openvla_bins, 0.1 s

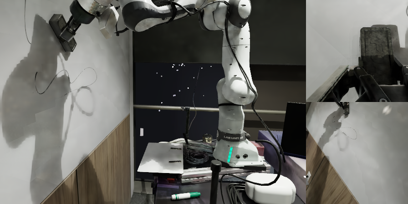R -315 -241 685, -71 35 61, -9 81 -58, 47. Camera 526, 0 -98 -21

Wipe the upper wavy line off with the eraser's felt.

127 119 120 128 128 128 20
